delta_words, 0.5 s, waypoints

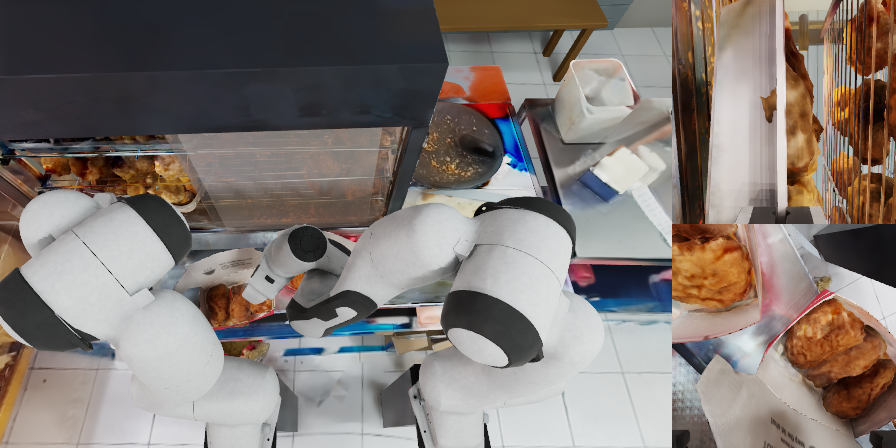R -156 910 356, -39 90 19, -50 -4 -86, 78. L -507 863 508, 7 7 100, 1 -100 6, 4. Camera 1100, 1 89 46, 100 -1 0

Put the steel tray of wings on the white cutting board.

R left 14 up 22 away 10 tipnear 4 cw 12 tipleft 1 close 51 L up 7 near 49 tipaway 0 close 4
